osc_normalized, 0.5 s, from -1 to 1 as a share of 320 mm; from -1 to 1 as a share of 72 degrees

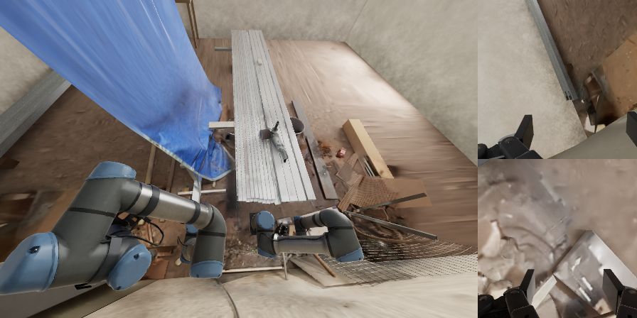R -49 -441 136, 36 -6 -93, 75 -57 33, 66. L -13 454 1064, 46 80 -39, -33 -25 -91, 87. Camera -118 -8 1564, 51 -6 -86, -5 -100 4

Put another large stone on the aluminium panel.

[-0.243, 0.161, -0.067, -0.023, 0.215, 0.111, -0.51, 0.065, 0.043, -0.456, -0.446, -0.049, 0.108, -0.99]
